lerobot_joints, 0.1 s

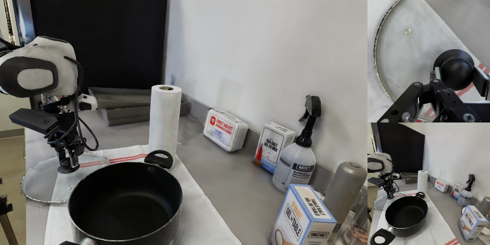R joints 5 15 6 -155 -13 168 -8, 380 101 59, -1 -1 -100, -54 84 0, 46. Camera 337 -531 448, 54 75 -39, 83 -55 9
{"j1.pos": 4.9, "j2.pos": 14.7, "j3.pos": 6.3, "j4.pos": -154.8, "j5.pos": -13.2, "j6.pos": 168.2, "j7.pos": -8.3, "grip.pos": 53}

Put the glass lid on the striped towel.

{"j1.pos": 5.1, "j2.pos": 15.2, "j3.pos": 6.2, "j4.pos": -154.7, "j5.pos": -13.3, "j6.pos": 169.0, "j7.pos": -8.2, "grip.pos": 80}
